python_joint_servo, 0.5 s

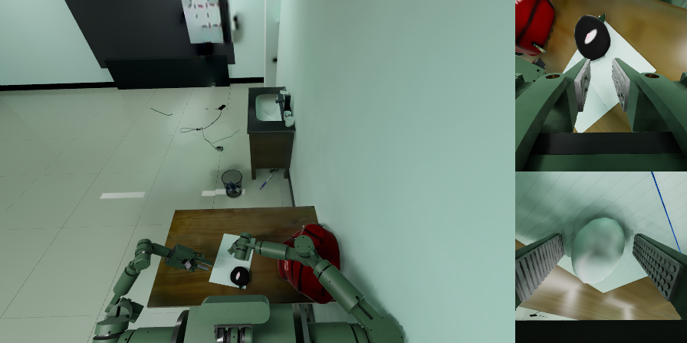R joints -11 121 -18 -38 -99 -58 36, 501 77 20, 27 22 -94, -64 77 -1, 73. L joints -110 -65 115 -132 -68 99 88, 344 211 153, 0 -64 -77, -50 66 -56, 24. Camera -53 -62 1267, 69 0 -72, -2 -100 -2
right.servo_j([-0.197, 2.118, -0.320, -0.668, -1.721, -1.011, 0.626])
right.gripper.move(0.073)
left.servo_j([-1.924, -1.128, 2.004, -2.307, -1.186, 1.723, 1.538])
left.gripper.move(0.024)

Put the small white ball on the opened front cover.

right.servo_j([-0.063, 2.044, -0.279, -0.847, -1.681, -1.069, 0.704])
right.gripper.move(0.074)
left.gripper.move(0.026)
